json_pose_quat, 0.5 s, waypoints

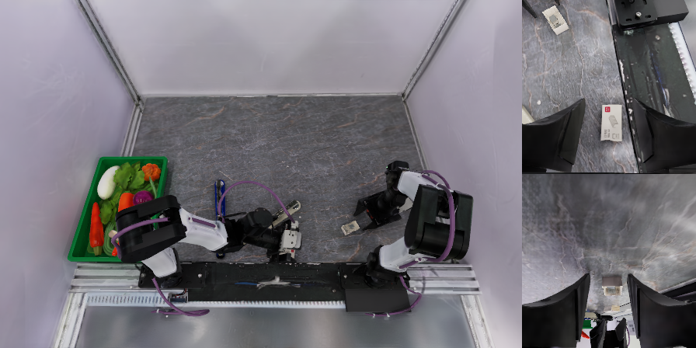R 180 -304 15, -6 12 -99, -93 -38 1, 49. L 74 -69 56, -12 -89 -43, -99 15 -4, 62. Camera -161 14 954, 48 2 -87, 1 -100 -2
{"right": {"position": [0.180, -0.304, 0.015], "rotation": [0.032, -0.828, 0.556, 0.057], "gripper": 0.049}, "left": {"position": [0.074, -0.069, 0.056], "rotation": [0.392, 0.543, -0.650, 0.360], "gripper": 0.062}}

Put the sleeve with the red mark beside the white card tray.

{"right": {"gripper": 0.050}, "left": {"position": [0.070, -0.070, 0.027], "rotation": [0.383, 0.558, -0.662, 0.323]}}
